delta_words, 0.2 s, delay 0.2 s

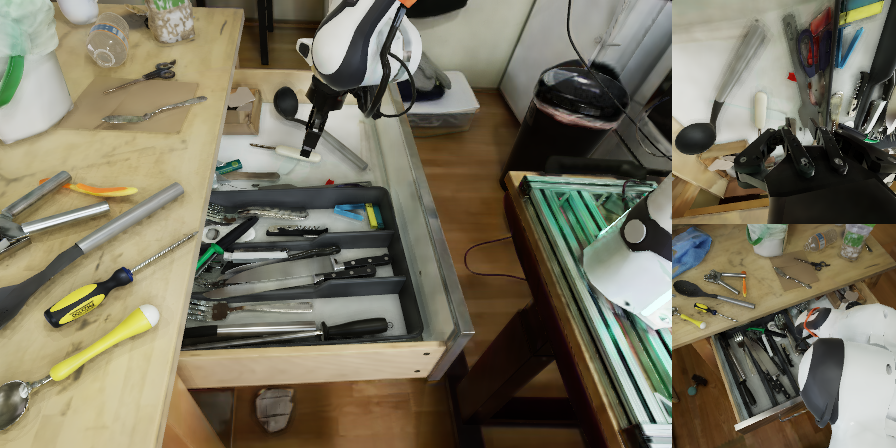R -28 541 679, -28 96 -2, -11 -5 -99, 33. Camera 666, 5 76 65, 100 -6 0

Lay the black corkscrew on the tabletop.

R right 28 up 6 near 69 tipnear 6 ccw 6 tipright 6 open 1
